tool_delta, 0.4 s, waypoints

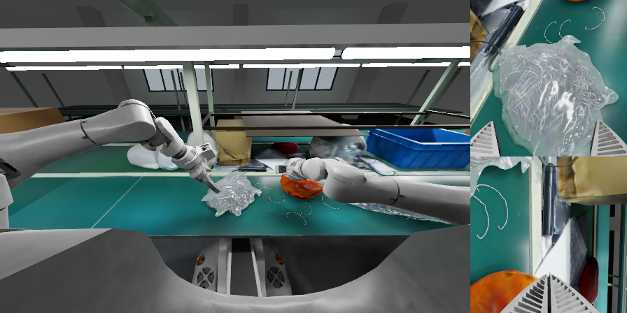R 262 422 595, -1 58 82, 0 -82 58, 0. L -107 412 495, 34 85 40, 41 25 -88, 119. Base. Camera 580, 0 49 87, 100 1 0

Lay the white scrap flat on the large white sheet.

R500500500499500500500 L500500500500499500499 B517490500
